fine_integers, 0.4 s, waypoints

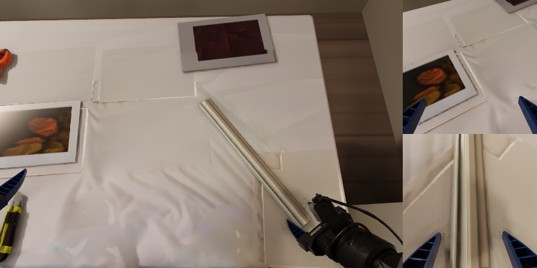R 282 -248 16, 54 38 -75, 59 -81 1, 69. L 347 413 232, 76 -31 -57, -37 -93 1, 102. Camera 150 -19 841, 40 3 -92, 0 -100 -3
28173,-24759,1633,-26199,-8532,-9925,6870,34694,41284,23214,25814,-4879,13473,10220

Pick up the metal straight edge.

27975,-24758,751,-26197,-8484,-9895,6788,34694,41284,23214,25814,-4879,13473,10220
